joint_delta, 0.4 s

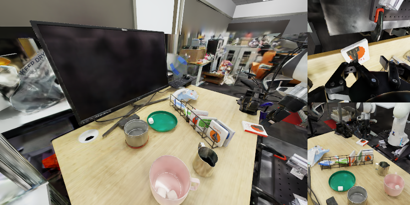R joints -65 2 6 -161 49 139 -103, 215 -210 62, 31 42 -85, -3 90 43, 64. Camera 356 515 444, 58 -63 -51, -73 -68 1

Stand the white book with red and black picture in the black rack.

R455521456506577437570494
